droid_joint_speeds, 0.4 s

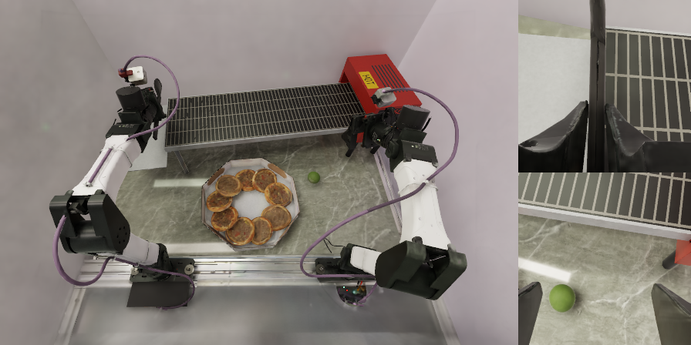R joints -15 71 70 -29 -29 -14, 367 -319 293, 85 28 -44, 31 -95 -1, 80. L joints 2 87 74 -4 -6 -8, 480 334 290, 94 14 -31, 18 -98 10, 14. Camera -121 -3 856, 51 -1 -86, -1 -100 1

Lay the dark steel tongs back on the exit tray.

[0.00, 0.00, 0.00, 0.00, 0.00, 0.00, 0.05, 0.28, -0.08, -0.23, 0.10, 0.26, 0.13, 1.00]
